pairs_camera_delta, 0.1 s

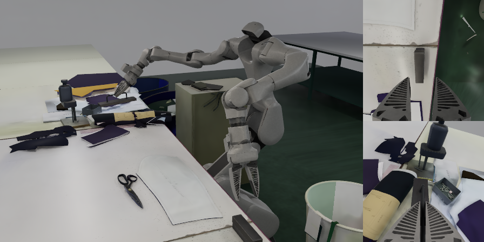R -431 -175 2453, -64 77 4, -50 -46 74, 9. L 225 254 1280, 12 99 -2, 94 -11 32, 63. Camera 833, 0 -94 -34

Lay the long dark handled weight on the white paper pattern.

R: position x=+0 y=-1 z=-2 rotation rx=-0.1 ry=-0.2 rz=+0.1 grip=-9 | L: position x=+0 y=+0 z=+0 rotation rx=+0.0 ry=+0.0 rz=-0.1 grip=+2
